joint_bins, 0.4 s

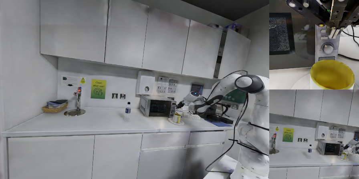R joints 35 -3 -53 -134 -69 175 72, 620 -142 173, 66 -29 -69, -41 -91 -1, 0. Camera -28 909 466, 86 -50 -10, -49 -86 11

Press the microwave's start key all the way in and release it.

120 138 132 130 155 137 104 1
